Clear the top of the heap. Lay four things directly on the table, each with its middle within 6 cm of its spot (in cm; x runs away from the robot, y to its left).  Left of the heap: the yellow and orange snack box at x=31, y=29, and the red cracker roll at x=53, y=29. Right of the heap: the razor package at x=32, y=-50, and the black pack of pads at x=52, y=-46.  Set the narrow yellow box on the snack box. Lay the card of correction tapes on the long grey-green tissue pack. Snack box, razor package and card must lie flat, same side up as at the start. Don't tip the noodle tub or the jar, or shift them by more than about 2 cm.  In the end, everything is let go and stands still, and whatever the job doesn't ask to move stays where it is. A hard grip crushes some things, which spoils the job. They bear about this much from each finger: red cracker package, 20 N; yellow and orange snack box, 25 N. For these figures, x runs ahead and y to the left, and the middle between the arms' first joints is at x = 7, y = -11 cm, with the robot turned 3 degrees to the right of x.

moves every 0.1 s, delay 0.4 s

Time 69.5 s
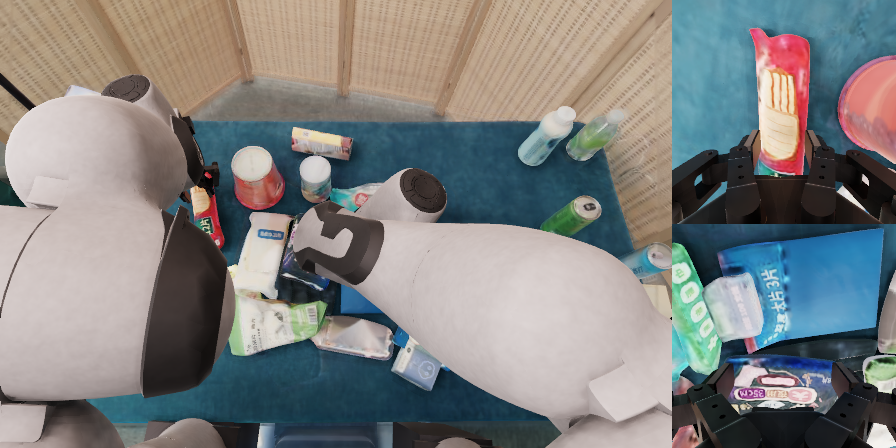C568 R505696310474596505481500402085e538551233 L425698345500600500596500528048e454561259

L499519503
L497520504
L496521505
L496522506501499503500
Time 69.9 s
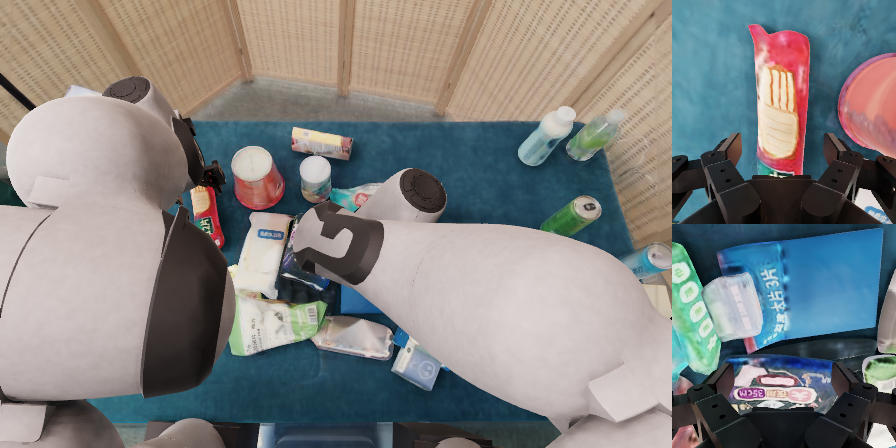C568 R505696310474596505482500402085e538551233 L425699344501600499596499528074e454561260

L496522507501499503500
L497522507501499503500
L497522508501499502500
L496521509502499502500
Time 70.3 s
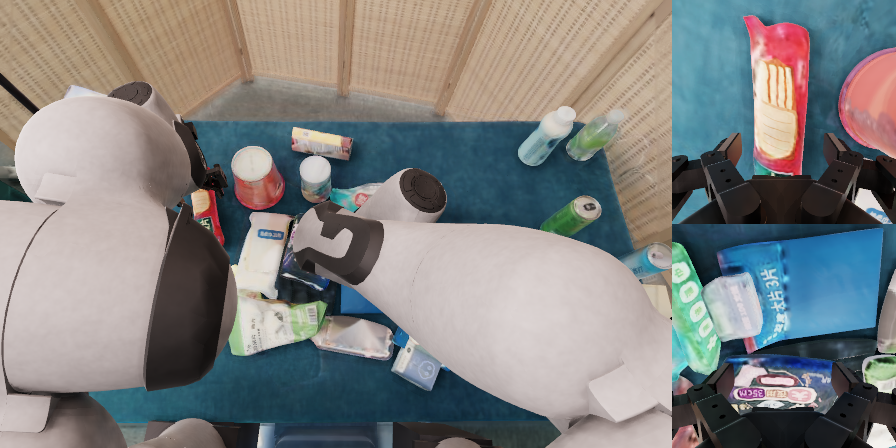C568 R505696310474596505482500402085e538551233 L426701343502600499596498528074e454562261

L496521509502499502500
L496520510502499503500
L496517510501499503500
L496515510501499503500
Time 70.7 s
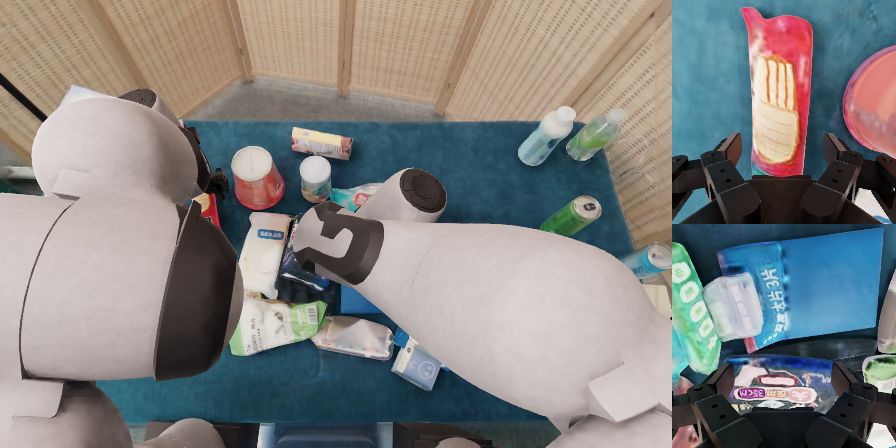C568 R505695310474596505482500402085e538551233 L426704342502600498596499529074e455563262

L497513510
L497512510
L497511510
L497511510
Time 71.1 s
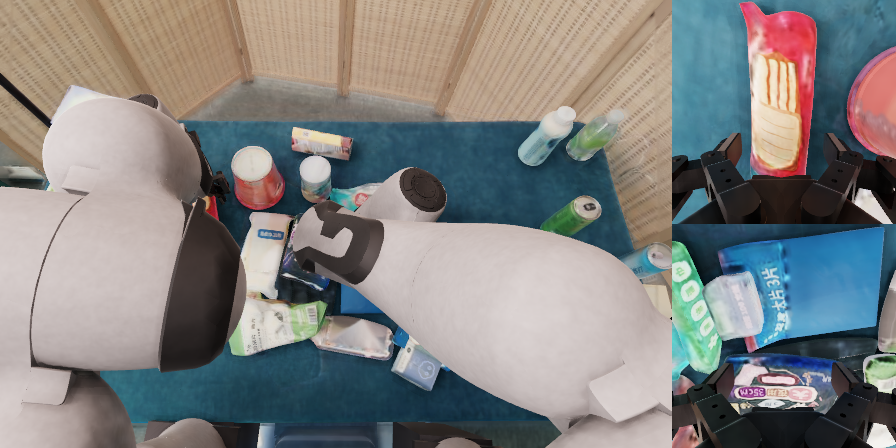C568 R505695310474596505482500402085e538551233 L426707342502600499596499529074e455564264

L497511509
L497509506
L498506503
L499501501
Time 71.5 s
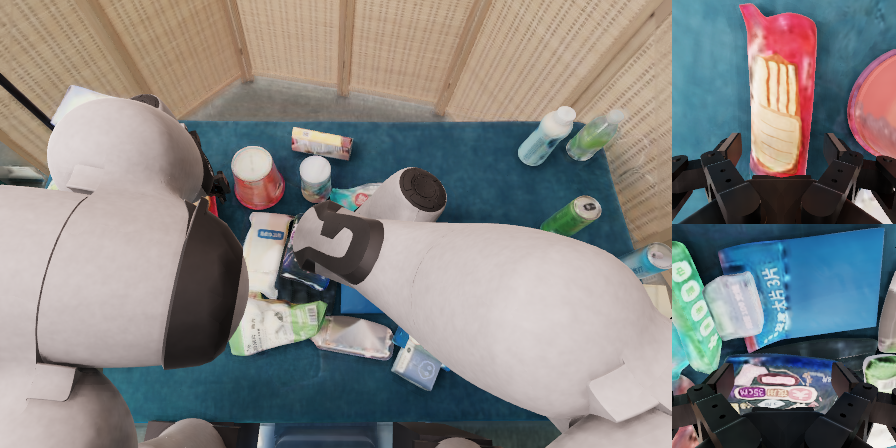C568 R505695310474596505482500402085e538551233 L426707343502600499595499530074e455565265

L501498500
L501495500
L502495499
L501496498
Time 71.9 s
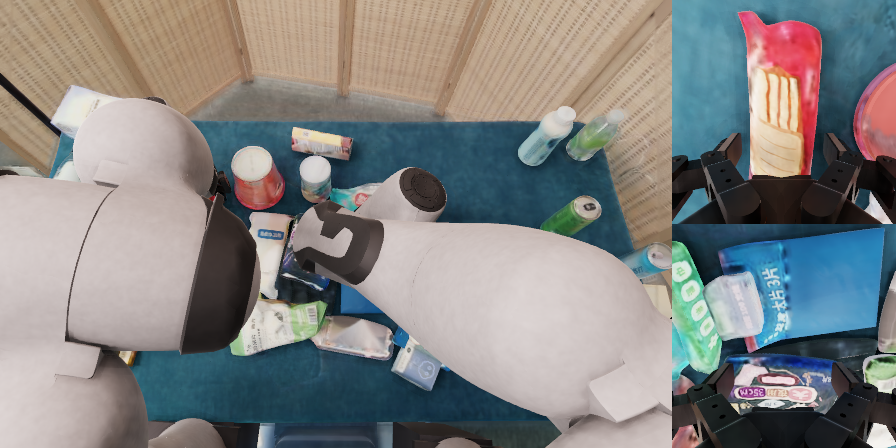C568 R505695310474596505482501402085e538551233 L425711345499600499595501530074e457568267

L501496498
L501496498
L501496498
L502496498
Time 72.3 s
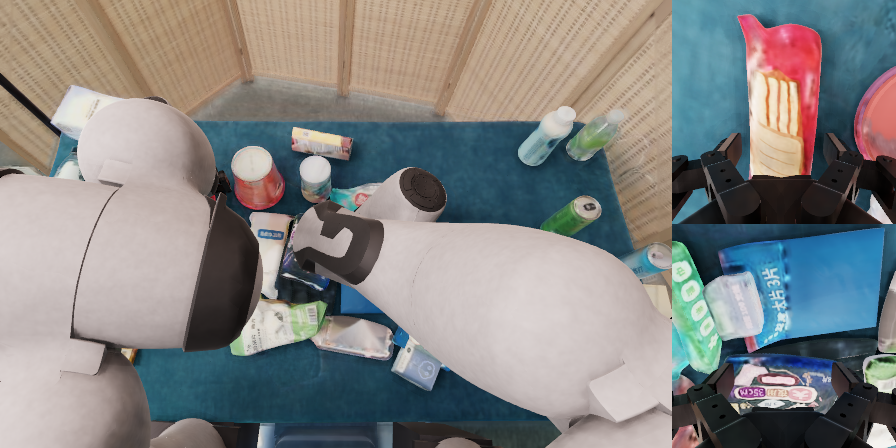C568 R505695310474596505482501402085e538551233 L425711345499600500595501530074e457568267

L501497497
L501498496
L500500496
L500500496
L500501497
hold
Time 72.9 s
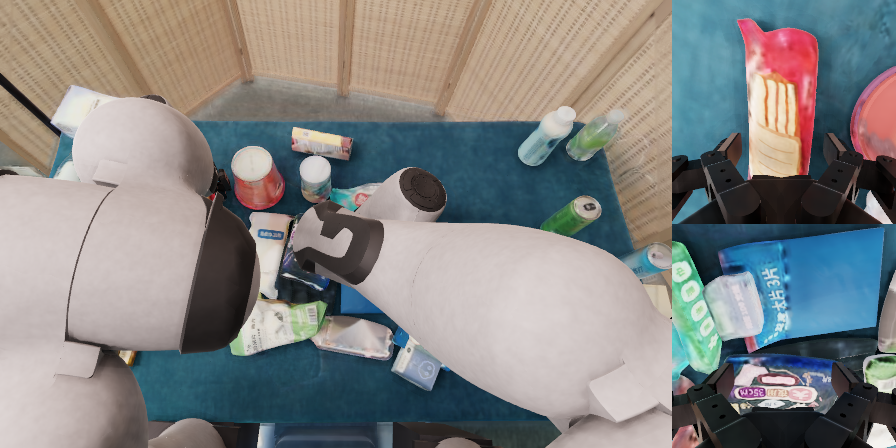C568 R505695310474596505482500402085e538551233 L425710346500600500595500530074e456568267

hold
hold
hold
L500500501500500500480
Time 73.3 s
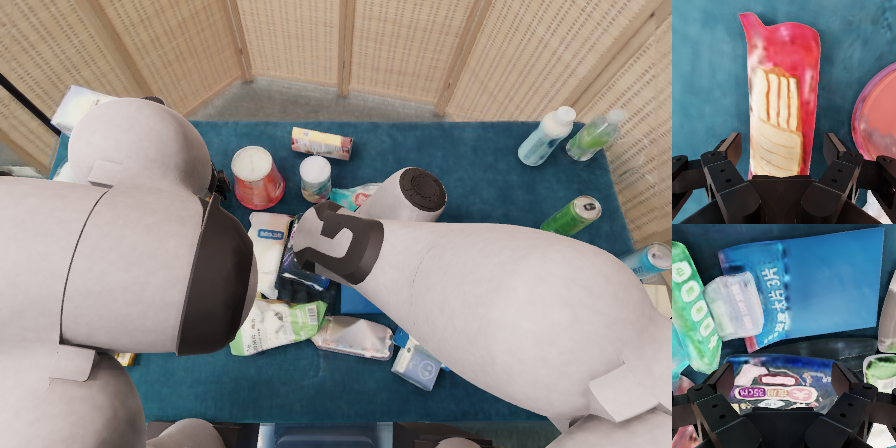C568 R505695310474596505482500402085e538551233 L425710345500600500595500530074e456567267

L500500501500500500480
L500500501500500500481
hold
hold
hold
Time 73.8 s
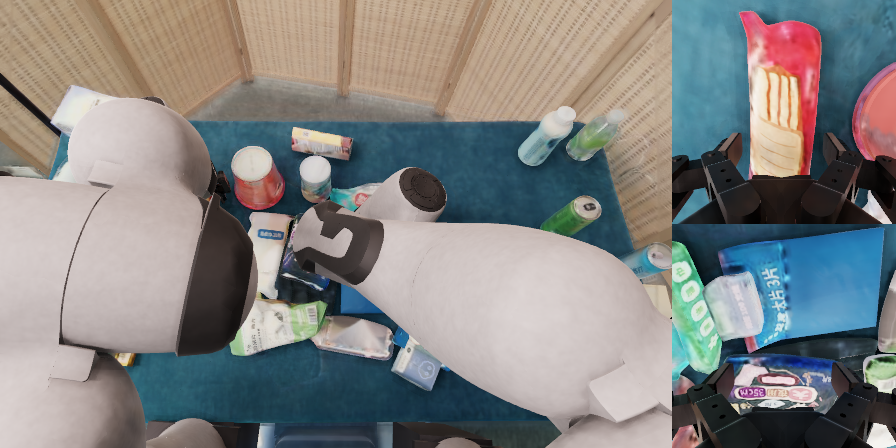C568 R505695310474596505482500402085e538551233 L425710345500600500595500530066e456567267

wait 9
L500496500
L500492500
L500484500
L500476500
L501473500
L503473500
L504480498
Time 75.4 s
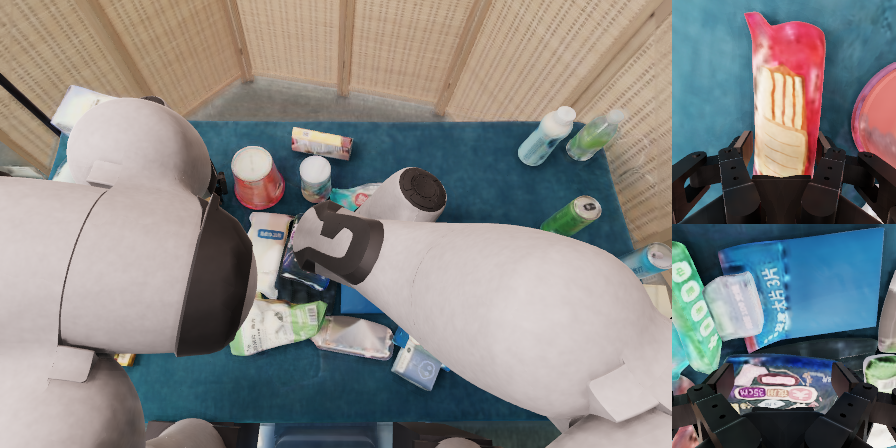C568 R505695310474596505482500402085e538551233 L425709345500600500595500530054e456567266

L504487496
L503492495
L502495494
L502495494
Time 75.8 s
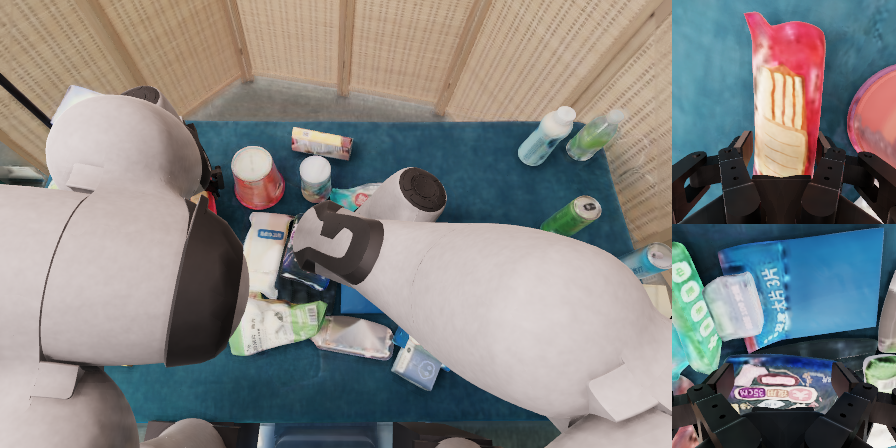C568 R505695310474596505482500402085e538551233 L424704346499600500595501530054e455565264

L502495495
L502495497
L501496499
L500498500
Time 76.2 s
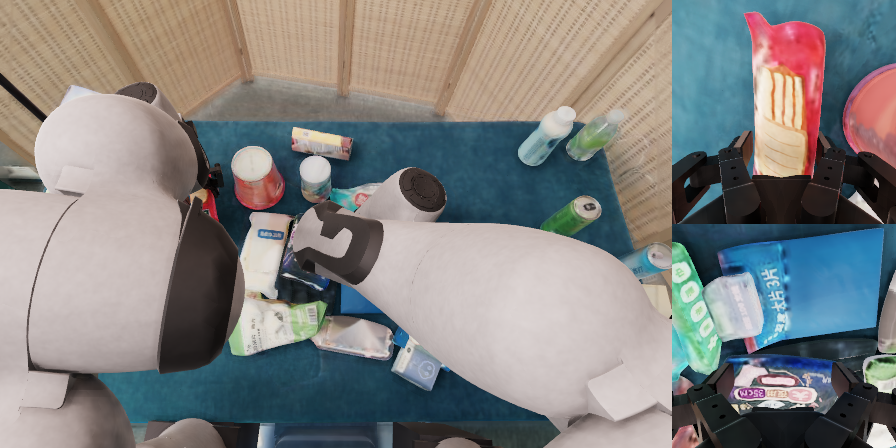C568 R505696310474596505482500402085e538551233 L424703346500600500595500531054e455564263

hold
hold
hold
hold
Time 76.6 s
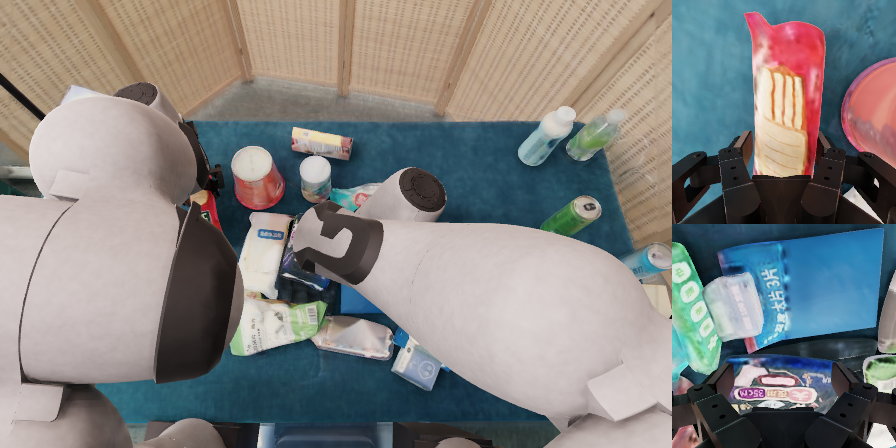C568 R505696310474596505482500402085e538551233 L425702345500600500595500530054e455563262

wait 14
L494499499
L487496496
L474495490
L463493484
L463493483
L461492479
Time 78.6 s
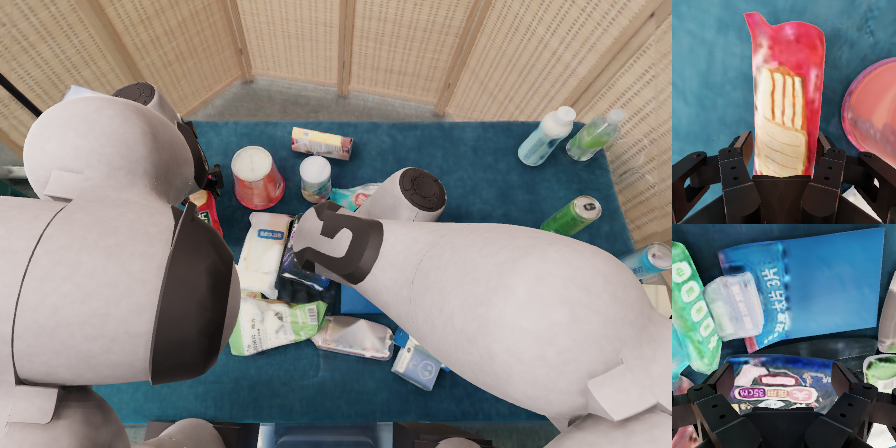C568 R505695310474596505482500402085e538551233 L425701344500600500595500531054e454563262

L462492478501502499500
L461491476502503498500
L472491481502502498500
L474495481503502498500
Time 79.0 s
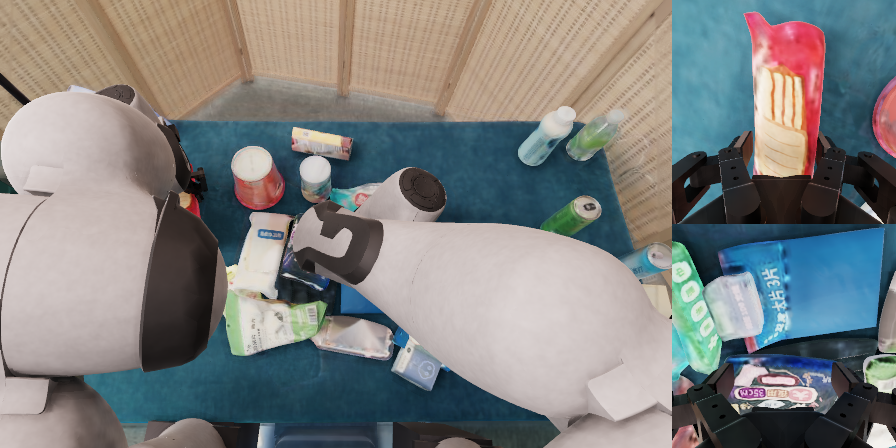C568 R505695310474596505482500402085e538551233 L415702342498600498595502532054e451562263

L477498483503502498500
L478501484503502499500
L483501487503502498500
L491505491503501498500
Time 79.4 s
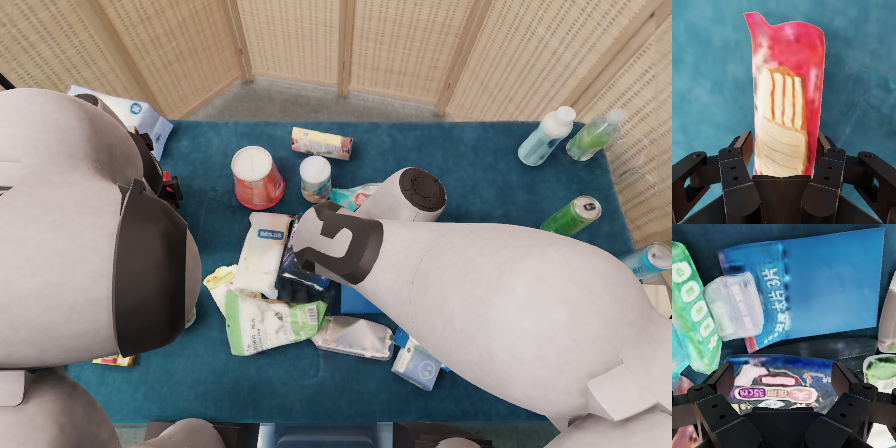C568 R505695310474596505482500402085e538551233 L403702337498600497595502531054e447562263

L497508495503501498500
L501510497504501498500
L501510498503500499500
L499511498503500500500
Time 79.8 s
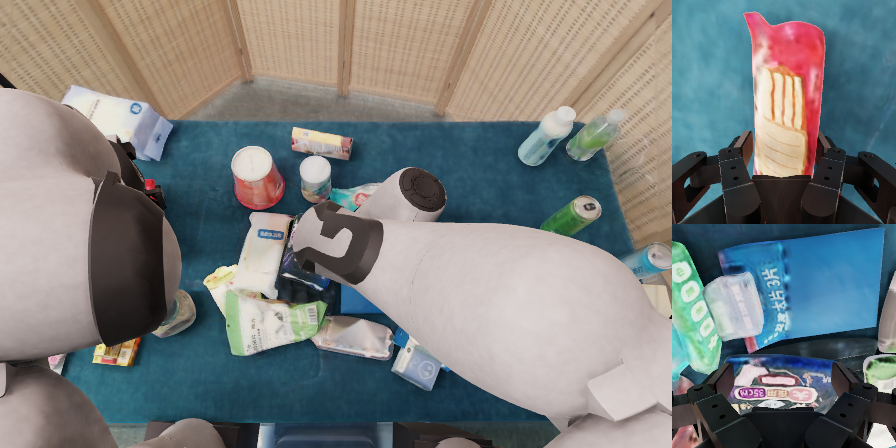C568 R505695310474596505482500402085e538551233 L395703332498600497595503530054e443561264

L498511499
L498512500
L499512500
L499509501
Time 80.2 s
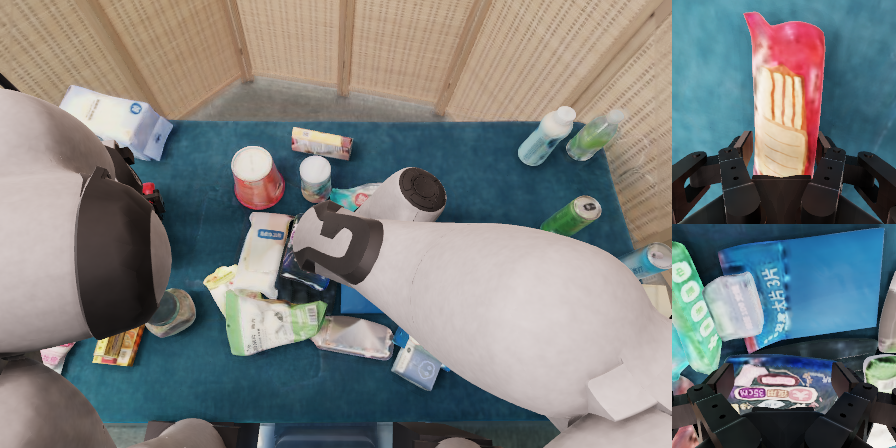C568 R505695310474596505482500402085e538551233 L394705331500600497596501529054e442562265

L499506501
L498503502
L498502503
L498501503
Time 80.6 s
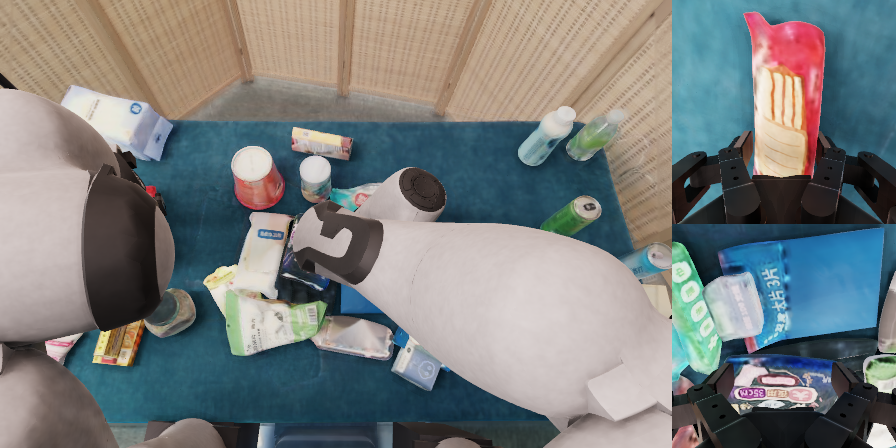C568 R505696310474596505482500402085e538551233 L394708331500600497596501529054e442563266

L499501503
L499501502
hold
hold
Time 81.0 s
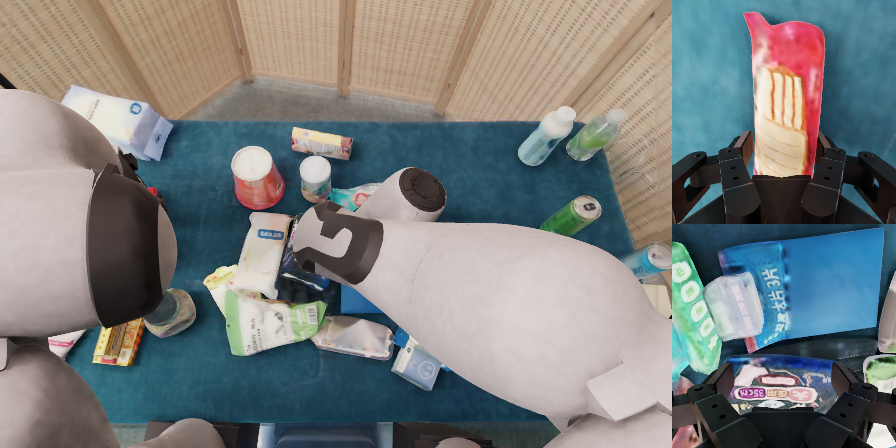C568 R505696310474596505482500402085e538551233 L394709330500600498596501529054e442564267

hold
hold
hold
hold
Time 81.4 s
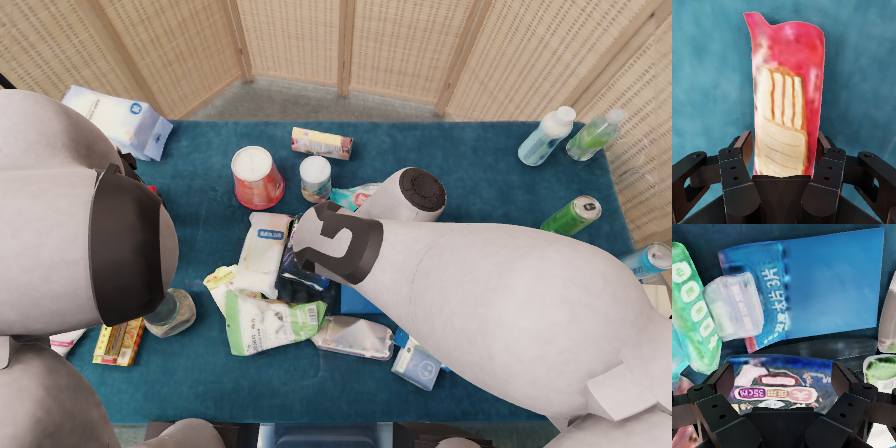C568 R505696310474596505482500402085e538551233 L394709331500600500596501529054e442564267

R500500500500500500460 L501500500500500499531
R500500500500500500460 L501500499500500500531
R500500500500500500460 L501500499500500500530
R500500500500500500470 L501500499500500500517
R500500500500500500485
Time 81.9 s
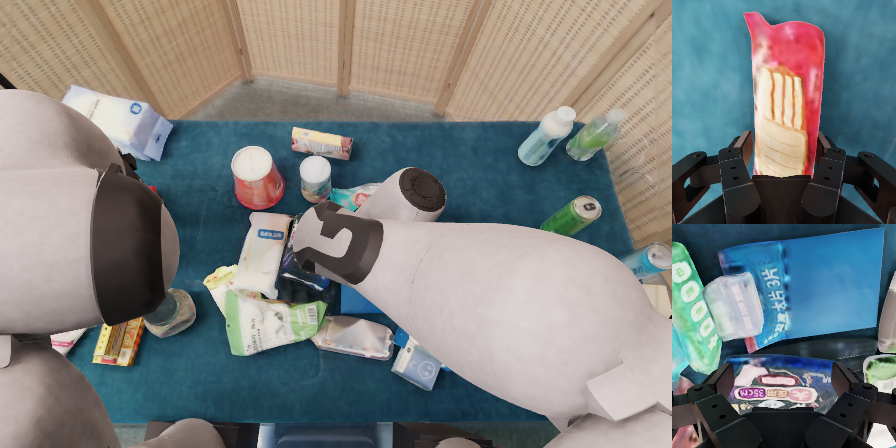C568 R505696310474596505482500402084e538551233 L394709331499600500596501529055e442564267

R500500500500500500495
hold
hold
hold
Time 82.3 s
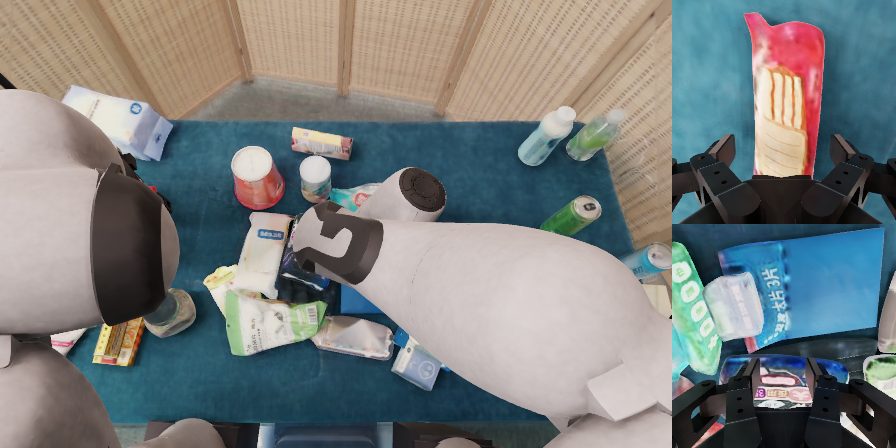C568 R505696310474596505482500402039e538551233 L394709331499600500596501529085e442564267

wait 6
L500490500
L500480500
L502465500500502498500
L505453498500503496500
L509446495499504493500
L522448491499505491500
L533454487499506489500
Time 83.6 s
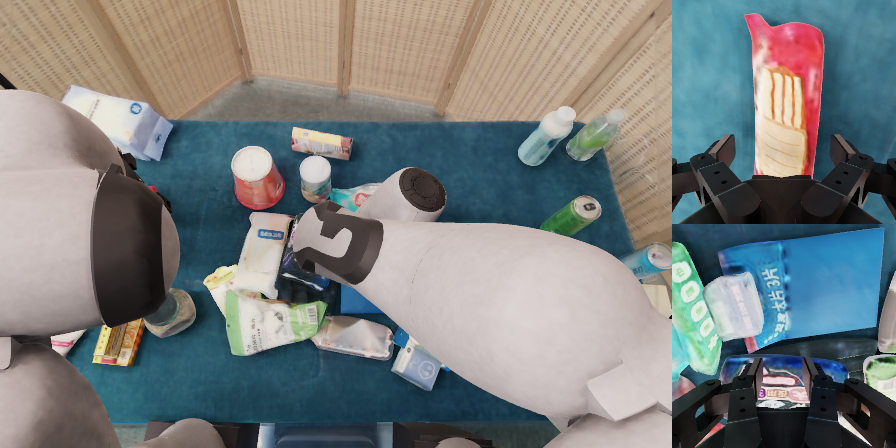C568 R505696310474596505482500402036e538551233 L393708332499600500596501529085e442563266

L541461484499507489500
L533473484499505492500
L535483483498504493500
L538490482498504493500
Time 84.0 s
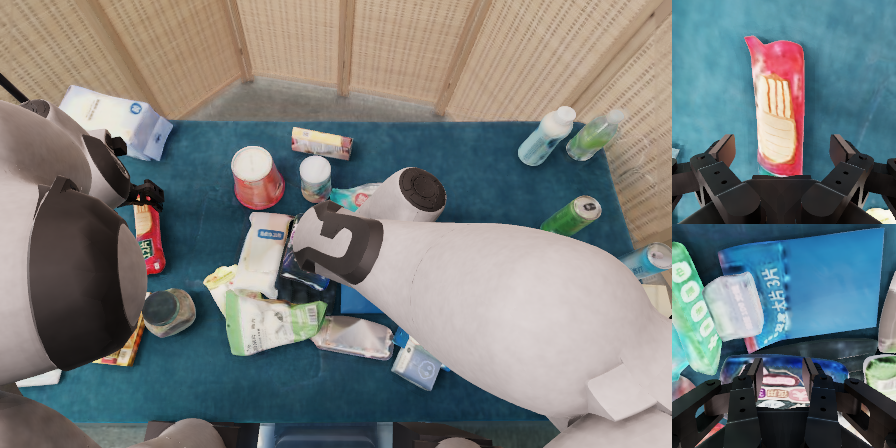C568 R505696310474596505482500402036e538551233 L395696333503600501597497523085e439557258

L543494481497505493500
L535495484497504495500
L538495486498504495500
L541494486498504494500
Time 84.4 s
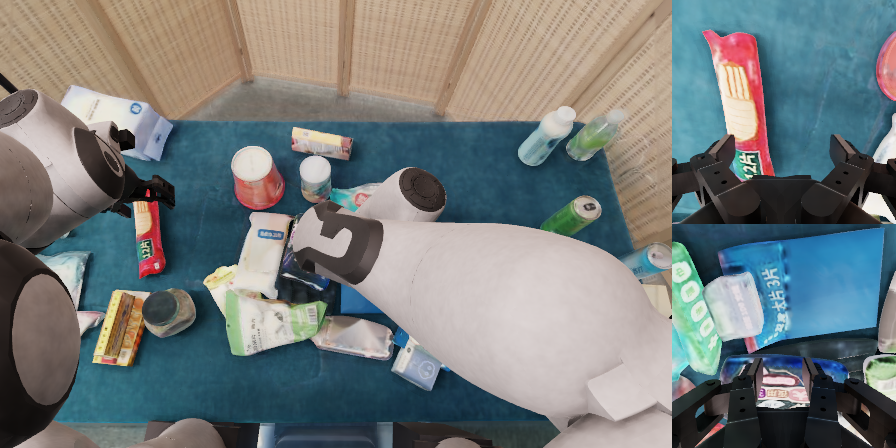C568 R505696310474596505482500402036e538551233 L406688331512599502598488516085e435551247

L546494485499505493500
L538494487499503494500
L540494488499503493500
L541494488499503492500
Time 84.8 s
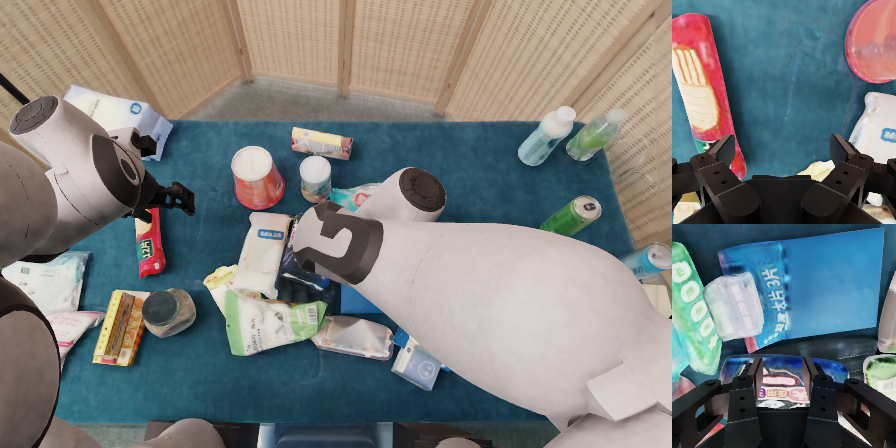C568 R505696310474596505482500402036e538551233 L417689328516599500598484511085e435550244

L547494487499504492500
L538495489499503493500
L540495488500504493500
L541495488500505492500
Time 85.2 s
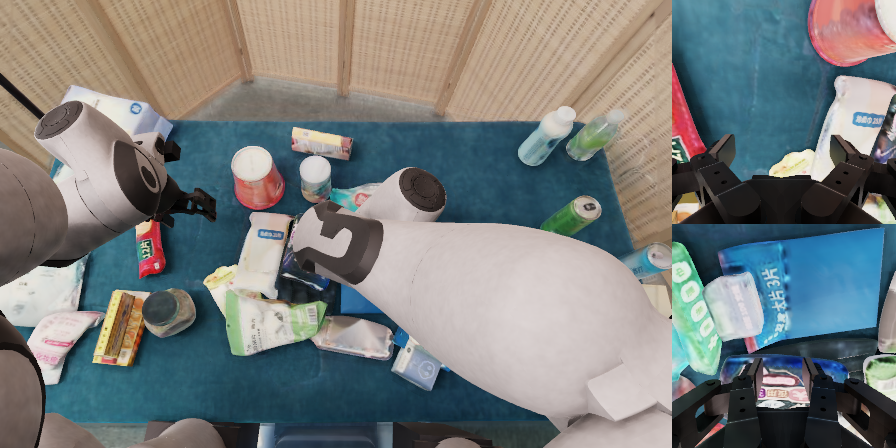C568 R505696310474596505482500402036e538551233 L429688325521598499598479505085e434548241

L545495487500506492500
L536494489500505493500
L538494489500505493500
L540494489500506492500
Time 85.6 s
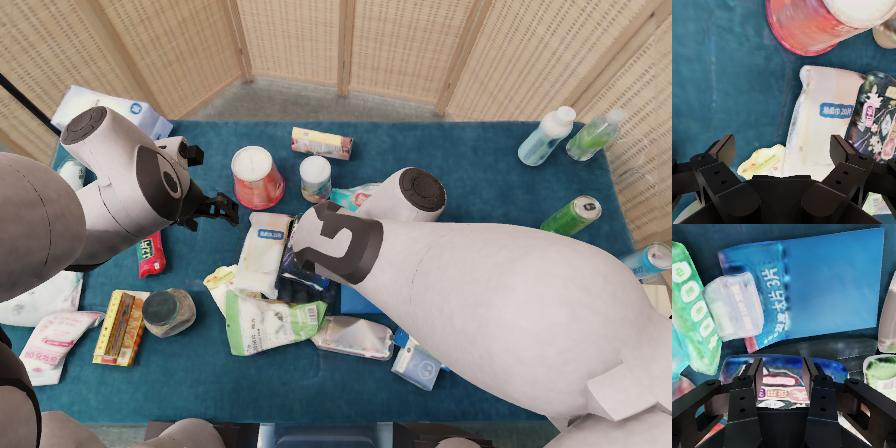C568 R505696310474596505482500402036e538551233 L441688323526597497597474502085e435548239

L546494488500506492500
L537495489500505493500
L539495488499505493500
L539495489500506493500
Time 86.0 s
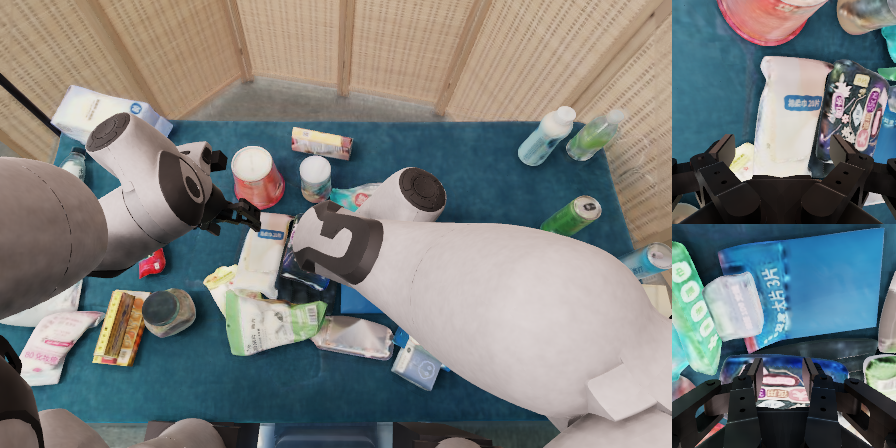C568 R505696310474596505482500402036e538551233 L452688320531595496595469497085e436548238

L539495489500506493500
L534495490499505494500
L530497491499505494500
L525499493499504494500
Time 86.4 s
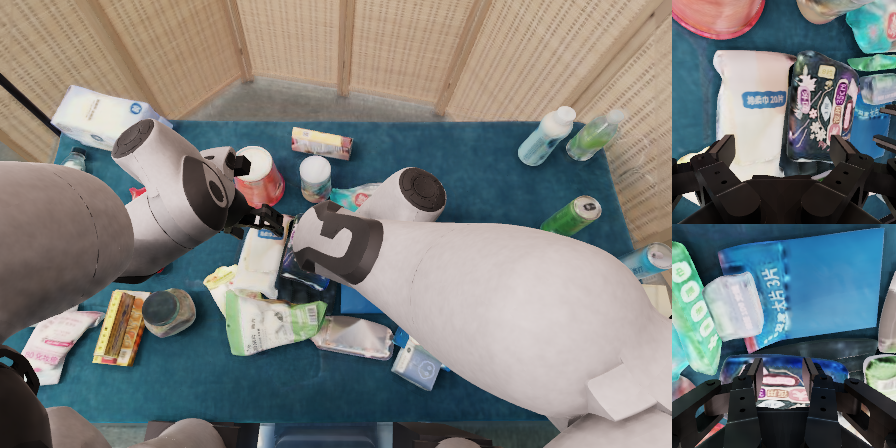C568 R505696310474596505482500402036e538551233 L464688318536593495593464492085e438548238

L521500494499504495500
L517502495499504496500
L514503496498503497500
L512503497498503497500
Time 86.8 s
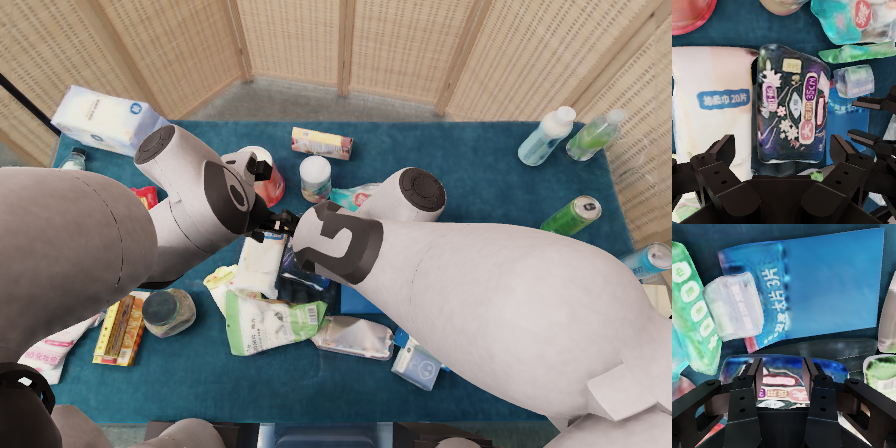C568 R505696310474596505482500402036e538551233 L474688315541591494590459488085e440548237

L509507498498503498500
L507510499498503498500
L506512500498503498500
L505512501498502499500
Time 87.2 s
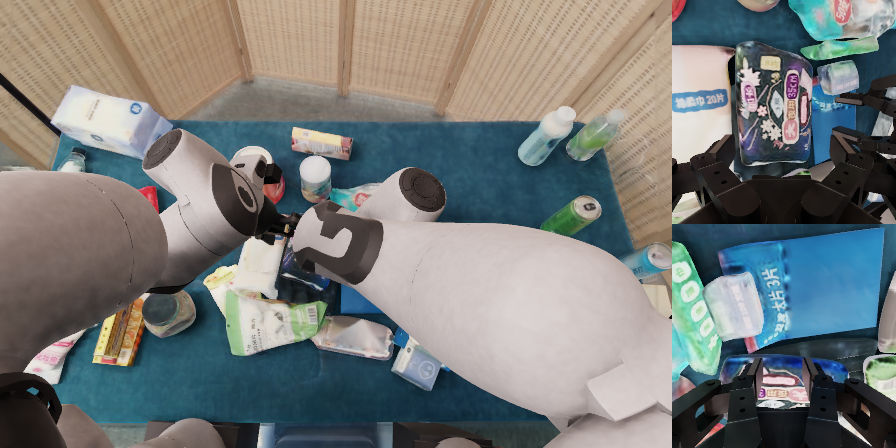C568 R505696310474596505482500402036e538551233 L479687314544590494588456485085e441548237

L504509503
L504506504
L504503505
L504502505
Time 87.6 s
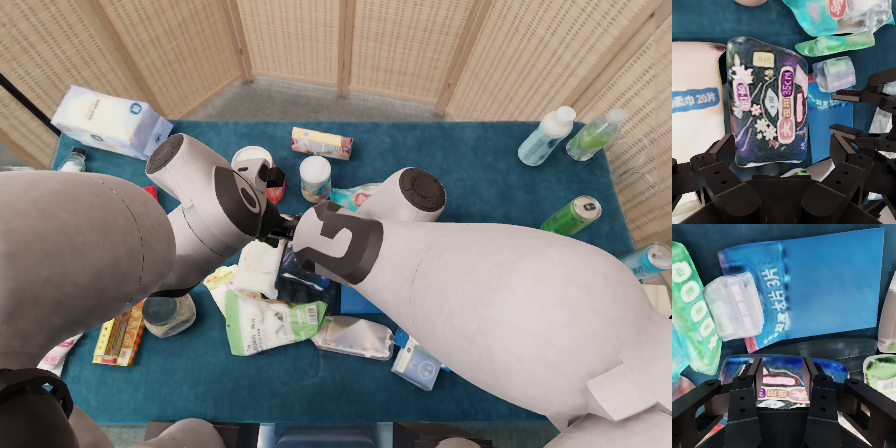C568 R505696310474596505482500402036e538551233 L481689312545589493587454484085e442548238

L504502505
L503502505
L502503504
L500503502
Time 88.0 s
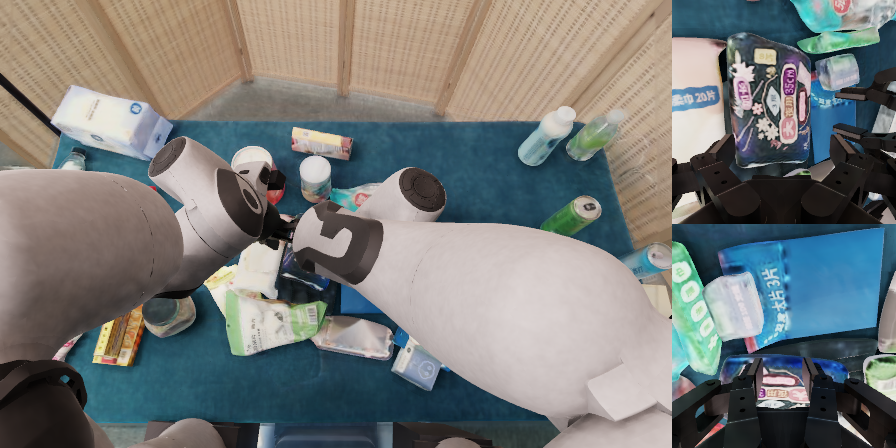C568 R505696310474596505482500402036e538551233 L481690312545589492587454484085e443549239

hold
hold
L499498499
L500497499
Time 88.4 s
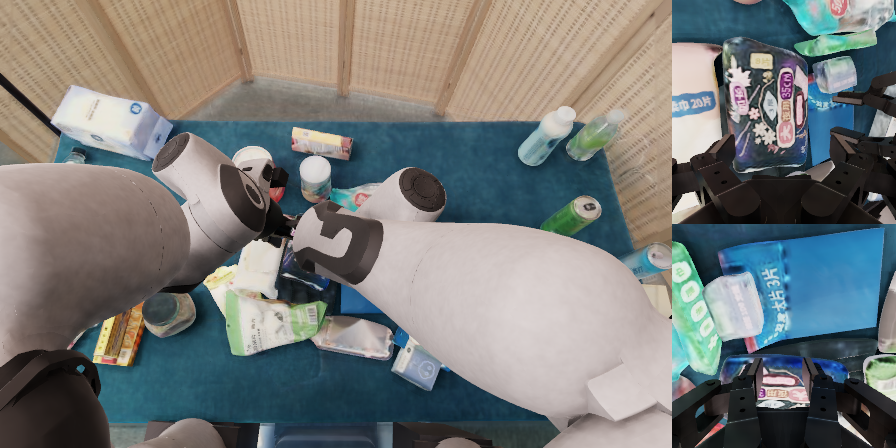C568 R505696310474596505482500402036e538551233 L482691313546589491587453483085e445549240

L500497499
L500497499
L500497499
L500497499
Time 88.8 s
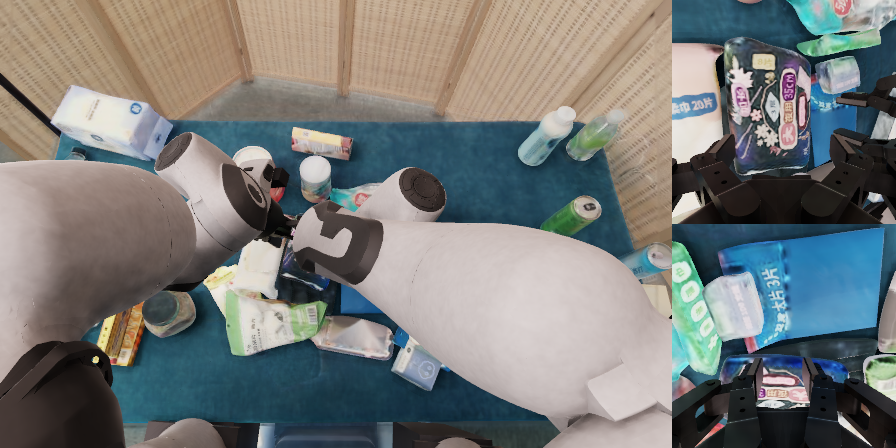C568 R505696310474596505482500402036e538551233 L482691314545589491587454483085e445550241

L500497499
L500497499
L500497499
L500497499
L500497499
L499498499
L499499498
L499500497
L499501497
L499501498
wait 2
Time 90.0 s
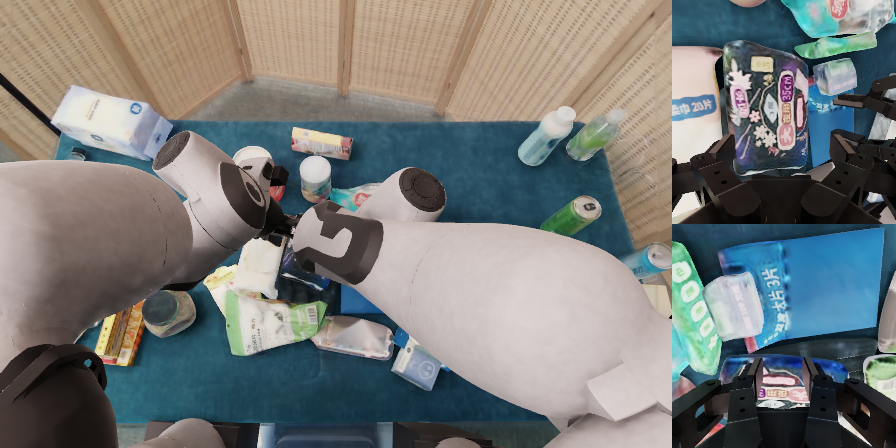C568 R505696310474596505482500402036e538551233 L482690314546588491587453483085e445549240

hold
hold
R500503499 L498503500500501500477
R500506498 L497505501499501500477
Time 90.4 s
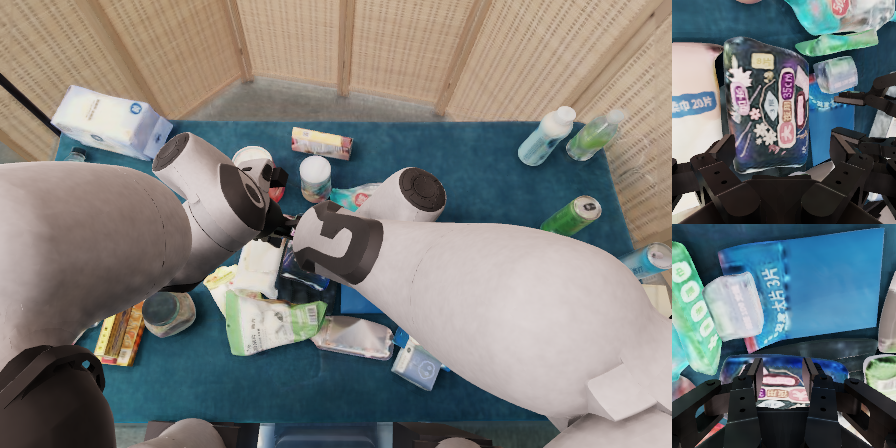C568 R505696310474596505482500402036e538551233 L482691313546588491587453483085e445549240

R501508498500500501500 L495508501499501500478
R501510498 L494510502498500500493
R501510498 L493513503
R501510499 L493515503498500501500
R500510499501500503500 L493518504
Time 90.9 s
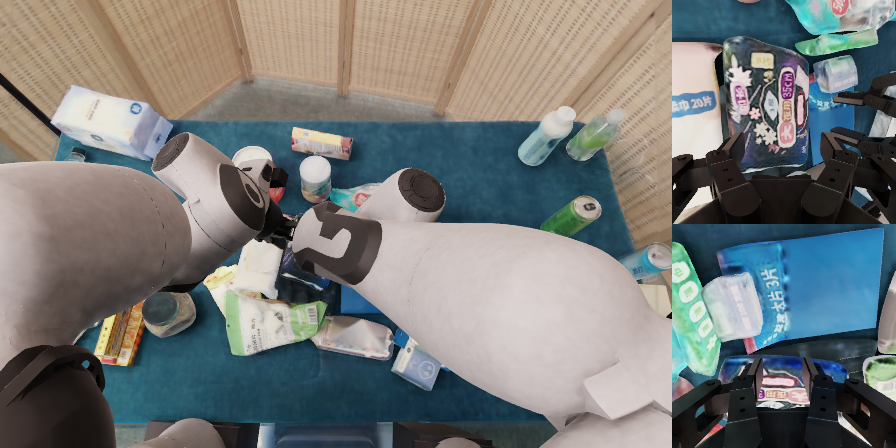C568 R505696310474597505482500402036e538551233 L482691313546588490587453483065e445549240

R499508500501500503500 L494519504498501502500
R500508501 L495519505
R500508502 L497519506
R500509503 L499519507
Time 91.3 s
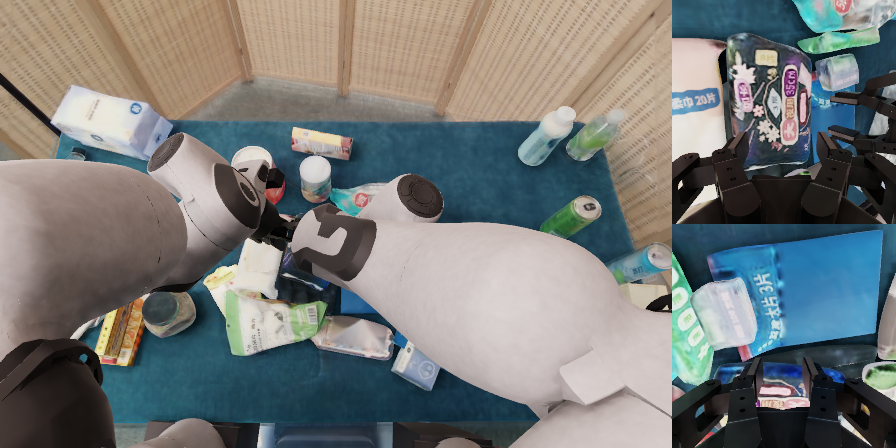C568 R505699308474597504481499402036e536552234 L480691313547588490586452484062e445549241

R499510503 L500519508
R499511503 L500519509
R500511503 L501520509
R500509503 L501518509
